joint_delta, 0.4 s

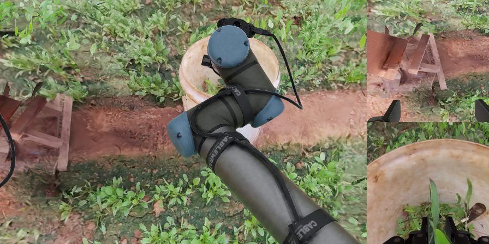R joints -54 -100 -96 -52 67 45, 653 -149 300, 52 -13 -84, -24 -97 0, 24. L joints -47 -54 -110 -86 72 41, 374 382 422, 47 -2 -88, -2 -100 2, 88. Camera 76 -52 1014, 50 2 -87, 5 -100 0

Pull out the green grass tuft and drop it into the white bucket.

R501500502496500503482
